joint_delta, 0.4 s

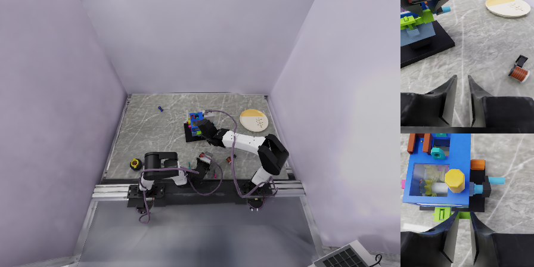R joints 50 94 60 -10 33 26, 329 -36 128, 81 13 -57, 16 -99 1, 19. L joints -83 112 31 73 -58 -8, 186 -50 73, 90 -42 -8, -42 -91 0, 19. Camera -196 22 937, 53 -3 -85, -2 -100 2

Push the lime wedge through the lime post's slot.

R480474478499483487481 L500500500500500500501
